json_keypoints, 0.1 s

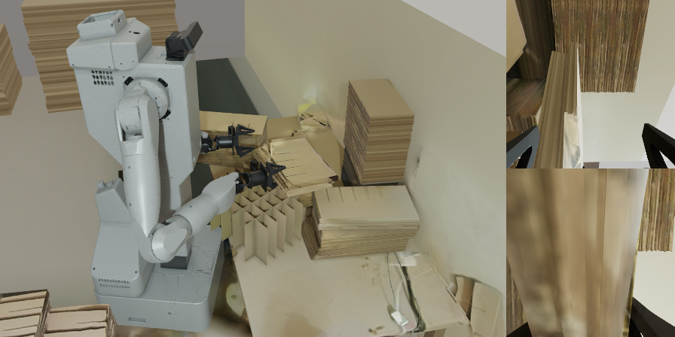R 473 37 323, 87 48 -3, 2 2 100, 46. L 331 224 357, 98 18 3, -3 0 100, 85. Camera 514 -1540 1420, -8 82 -56, 99 10 0
{"right": {"points": [368.6, -21.3, 326.5, 472.8, 36.3, 290.4, 474.2, 37.4, 356.4]}, "left": {"points": [213.3, 202.9, 353.0, 329.6, 224.2, 409.2, 333.0, 224.3, 304.5]}}

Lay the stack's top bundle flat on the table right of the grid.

{"right": {"points": [366.7, -44.9, 325.2, 470.6, 13.5, 307.7, 471.7, 14.1, 329.0]}, "left": {"points": [205.8, 204.1, 351.9, 324.1, 224.2, 404.1, 324.1, 224.3, 299.8]}}
